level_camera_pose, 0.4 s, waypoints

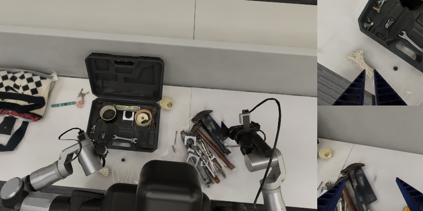R 351 1152 350, -16 62 77, 98 3 18, 103. L -279 1220 197, -13 97 20, 87 2 49, 19. Camera 1355, 1 94 35, 100 -1 0
R588788338484562577598503518103 L430805299487597520587502549019

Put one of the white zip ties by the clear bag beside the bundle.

L467810306497598521600502505018
